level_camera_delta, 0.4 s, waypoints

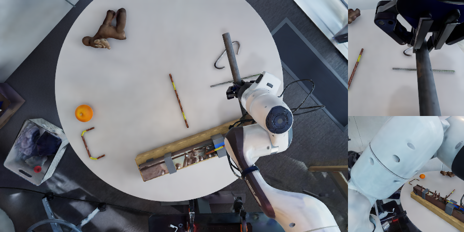R 230 956 -6, -7 96 26, 96 -1 28, 27. Camera 1100, -1 99 -13, 100 1 0

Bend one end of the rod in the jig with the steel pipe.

R465499494501472501473
